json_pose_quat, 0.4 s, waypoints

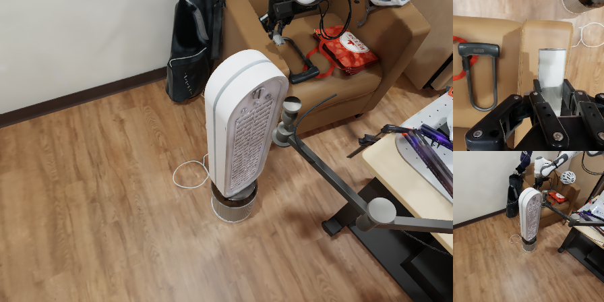R 635 282 124, -3 -3 -100, 17 98 -3, 31. Camera 13 938 946, 37 -27 -89, -57 -82 1
{"arm": {"position": [0.635, 0.282, 0.124], "rotation": [0.012, -0.085, -0.996, 0.015], "gripper": 0.031}}

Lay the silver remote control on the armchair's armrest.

{"arm": {"position": [0.646, 0.278, 0.063], "rotation": [0.004, -0.115, -0.993, 0.004], "gripper": 0.000}}
